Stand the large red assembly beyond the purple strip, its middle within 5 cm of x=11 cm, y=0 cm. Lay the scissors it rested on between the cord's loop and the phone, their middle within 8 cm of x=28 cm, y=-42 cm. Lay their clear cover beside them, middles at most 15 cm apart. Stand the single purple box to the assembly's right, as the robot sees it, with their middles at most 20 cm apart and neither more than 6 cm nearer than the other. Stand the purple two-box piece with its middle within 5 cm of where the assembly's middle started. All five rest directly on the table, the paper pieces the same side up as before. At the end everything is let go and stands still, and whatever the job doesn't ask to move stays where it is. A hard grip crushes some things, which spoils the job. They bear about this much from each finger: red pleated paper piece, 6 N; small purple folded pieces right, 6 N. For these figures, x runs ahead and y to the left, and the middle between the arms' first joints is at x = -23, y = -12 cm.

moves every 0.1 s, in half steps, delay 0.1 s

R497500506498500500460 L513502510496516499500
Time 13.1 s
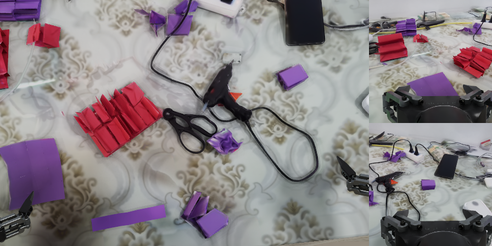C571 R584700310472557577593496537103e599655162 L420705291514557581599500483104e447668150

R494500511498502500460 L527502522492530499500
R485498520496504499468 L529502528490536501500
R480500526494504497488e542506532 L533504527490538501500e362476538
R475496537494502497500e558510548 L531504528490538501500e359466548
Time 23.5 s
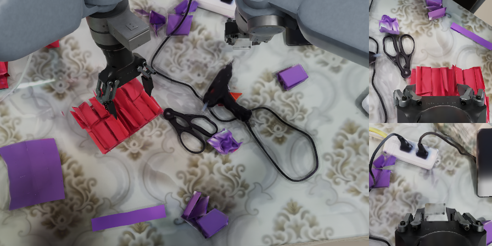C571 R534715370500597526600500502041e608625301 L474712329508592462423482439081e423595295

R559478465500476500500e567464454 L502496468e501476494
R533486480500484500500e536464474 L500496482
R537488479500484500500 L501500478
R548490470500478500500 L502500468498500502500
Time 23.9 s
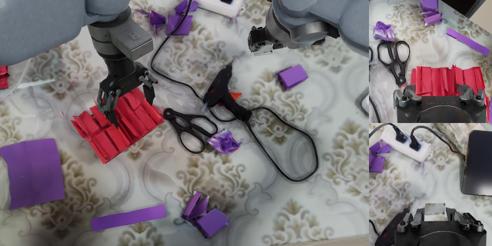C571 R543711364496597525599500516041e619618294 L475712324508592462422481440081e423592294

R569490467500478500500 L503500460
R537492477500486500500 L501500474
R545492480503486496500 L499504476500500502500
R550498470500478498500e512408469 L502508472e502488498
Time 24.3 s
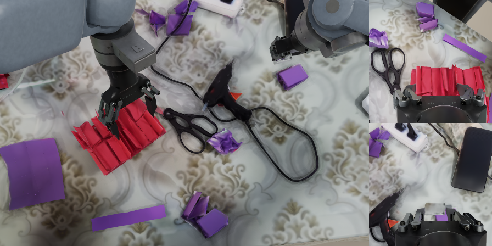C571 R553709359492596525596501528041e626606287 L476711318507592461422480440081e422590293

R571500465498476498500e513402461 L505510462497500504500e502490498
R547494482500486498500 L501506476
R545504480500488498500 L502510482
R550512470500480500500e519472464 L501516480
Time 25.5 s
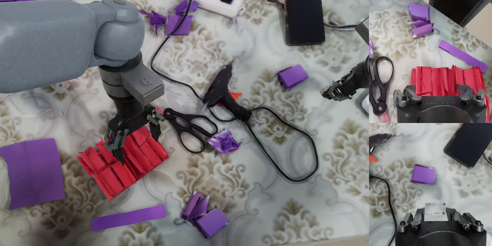C571 R579718344483596520578500563041e633588272 L478719308505591459423478440081e422592294

R510532497498494498500e470478532 L498520500
R510524497498494498500 L498518502
R510520499500494498500 L498514502500500502500e496522503
R508518497 L496512499e494520501
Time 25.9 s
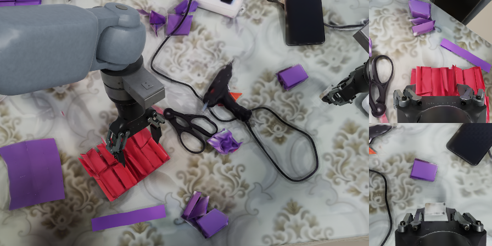C571 R581724344483597520575500566041e629586277 L478723308505591459423478440081e423594295

R506516499500496500500e477484521 L500510500
R506514501e473480525 L500508502
R510512499500496498500 L500508502
R508510501 L498510502
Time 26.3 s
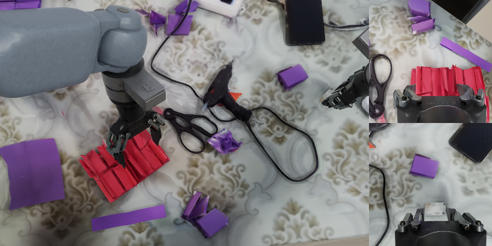C571 R581727343482596519573500568041e626585280 L478724307505591459423477440081e422596295

R506510499 L498508502
R504504501e489494511 L498504502
Re489492511
hold
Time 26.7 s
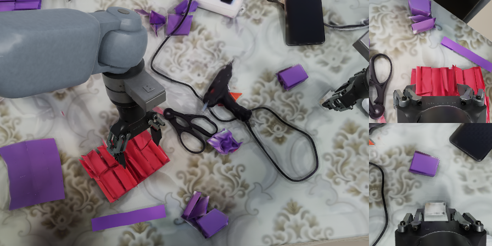C571 R582728343482596519573500569041e625584281 L478725307505591459423477440081e422597295

hold
hold
R502500502500498500519 L498502500500500502519
R500500502500498500519 L498502500500500502519
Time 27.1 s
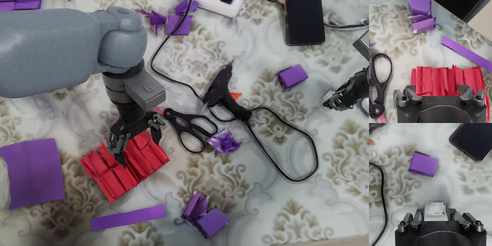C571 R582728343482596519573500569043e625584281 L478725307505591459423477440083e422597295

R502500500500500498514 L500500500500500500515
hold
hold
hold
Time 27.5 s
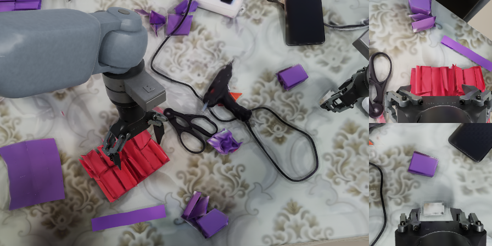C571 R582728343482597519572500569059e625583281 L477725308504591459423477440099e422597295

hold
R501486496500494500500 L501486506
R505474495500488502500 L501474510
R502468500502476502500 L499460520
R499472504504468503500 L497452524
R494474513505466505500 L489454519501490496500
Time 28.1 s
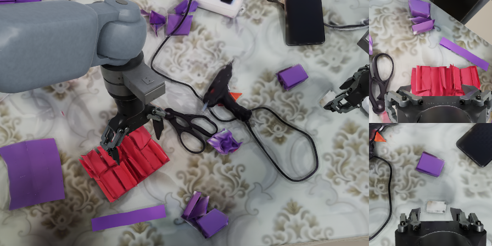C571 R582723342479596516562501578059e625581279 L477720309504591459423476440099e421594294

R492478517503466504500 L481460510501484494500
R491482519504466503500 L458468495501480494500
R487484521504464503500 L450470483501476492500
R485490520503464504500 L441474476501474492500
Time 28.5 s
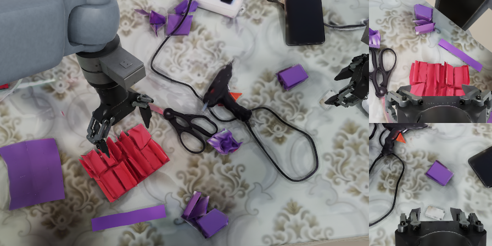C571 R579719343472595512540501592059e622579281 L472712311513591461430480431099e412590288

R483492524503466504500e489514519 L441478474501476492500
R485494524501466504500e491518521 L443480472503476490500
R481494524501466504500 L441482470503474490500e414508414
R482494526503466504500 L441484470503474492500e419516409
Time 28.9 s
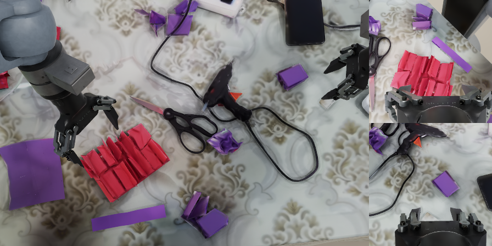C571 R575718346466594504515501599059e619580285 L459708306526591466443486419099e396588273

R481496524501464504500 L443484470503476490500
R483498524501464504500 L443484472503476490500
R482498526501464504500 L441488472503476492500
R485500524501466504500 L441488472505476493500
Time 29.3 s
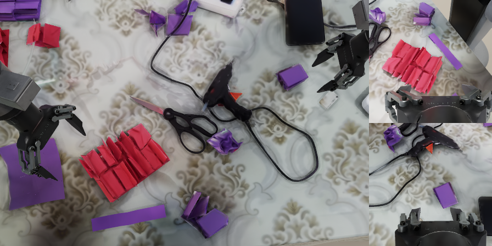C571 R571717350463593495488501599059e614583292 L447705301537589474458491410099e381591253

R482500526501466504500e480532530 L441486472505474493500
R485500524499468504500e480534526 L447488473505476493500
R485500522499474504500 L456490480505482493500e472548406
R489500521502480502500 L466492483503486494500
